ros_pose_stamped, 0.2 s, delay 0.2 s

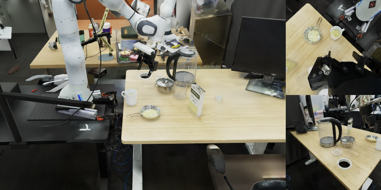R 398 40 164, -30 -18 -94, -68 73 7, 88. Camera 371 -1252 899, 1 82 -57, 100 -2 0
pose: {position: {x: 0.3984, y: 0.0397, z: 0.1637}, orientation: {x: 0.364, y: -0.914, z: 0.029, w: 0.176}}
gripper: {position: 0.0882}

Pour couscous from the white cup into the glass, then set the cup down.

pose: {position: {x: 0.3651, y: -0.0088, z: 0.1550}, orientation: {x: 0.271, y: -0.922, z: 0.070, w: 0.268}}
gripper: {position: 0.0886}
